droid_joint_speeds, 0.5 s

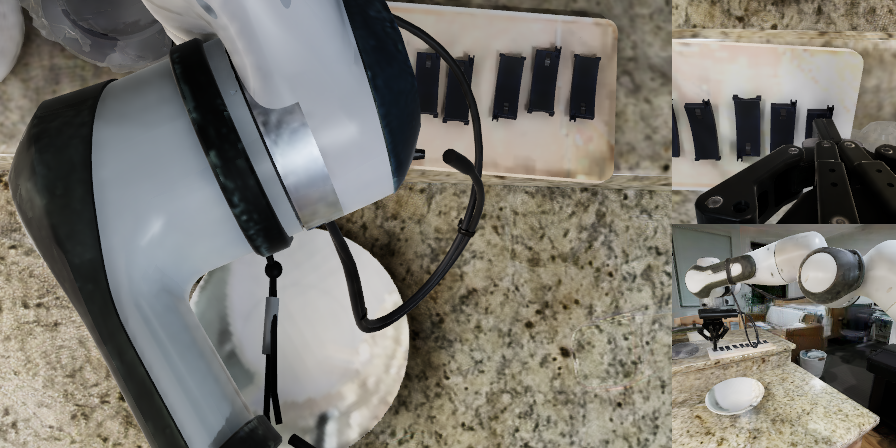R joints 16 50 10 -51 -10 106 26, 744 282 158, 7 -1 -100, 1 100 -1, 2. Camera 554 222 803, 12 1 -99, 3 -100 -1

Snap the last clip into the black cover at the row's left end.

[0.00, -0.01, 0.00, -0.01, 0.00, 0.00, 0.00, 0.99]
